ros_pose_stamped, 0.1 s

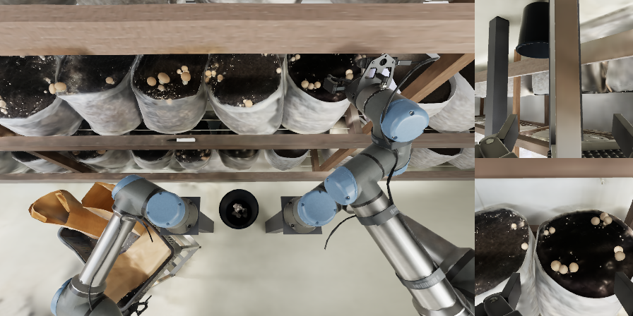R 370 -316 1382, 85 2 -53, 2 -100 0, 88. L -353 527 524, 70 -62 -35, 66 75 0, 87. Camera -103 13 1931, 35 0 -94, -1 -100 0
right_pose: {position: {x: 0.3702, y: -0.3162, z: 1.3824}, orientation: {x: -0.876, y: -0.007, z: -0.482, w: 0.006}}
right_gripper: {position: 0.0876}
left_pose: {position: {x: -0.3526, y: 0.5266, z: 0.5240}, orientation: {x: 0.291, y: 0.770, z: -0.199, w: 0.532}}
left_gripper: {position: 0.0872}

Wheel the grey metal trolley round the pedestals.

left_pose: {position: {x: -0.3533, y: 0.5268, z: 0.5247}, orientation: {x: 0.292, y: 0.770, z: -0.199, w: 0.531}}
left_gripper: {position: 0.0836}
